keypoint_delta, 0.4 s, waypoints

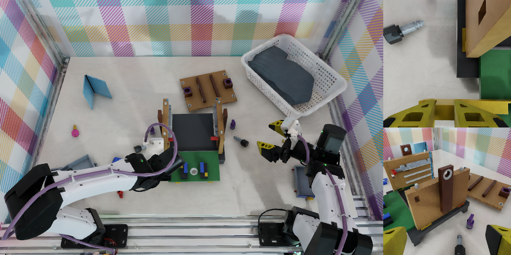R 218 776 420, -78 21 58, 59 -1 80, 69. L -126 892 370, -3 84 54, 100 2 3, 15. Camera 967, -1 87 50, 100 1 0

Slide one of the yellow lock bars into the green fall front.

R500500500497500496502499503 L509504500480500500510499501
